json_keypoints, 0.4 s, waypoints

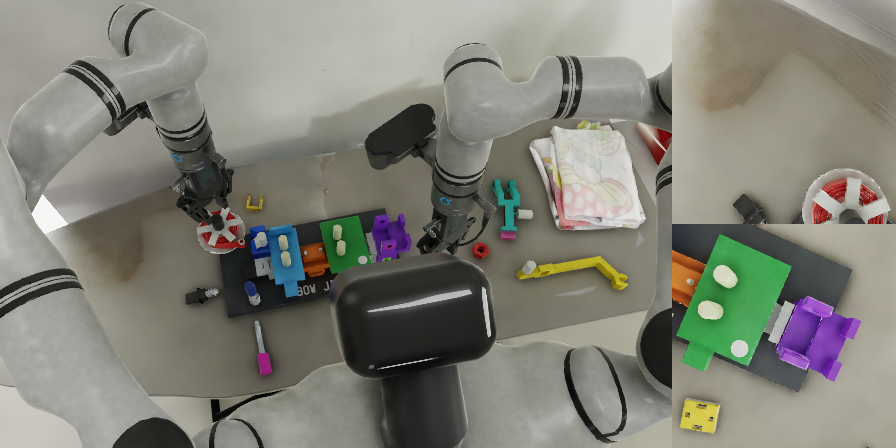R 257 -136 126, -7 -5 -100, 46 -89 1, 27. L 386 179 143, 1 1 -100, 65 -76 0, 27. Camera -61 85 870, 47 -9 -88, -20 -98 0
{"right": {"points": [265.3, -129.9, 245.8, 246.4, -114.9, 125.9, 268.0, -156.7, 126.5]}, "left": {"points": [384.2, 177.2, 262.7, 401.3, 160.9, 142.7, 370.3, 196.8, 142.8]}}

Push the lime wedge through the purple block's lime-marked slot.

{"right": {"points": [197.1, -185.7, 245.9, 186.6, -162.3, 126.4, 185.6, -208.3, 126.3]}, "left": {"points": [384.1, 177.3, 262.7, 401.4, 160.7, 142.7, 370.1, 197.0, 142.7]}}
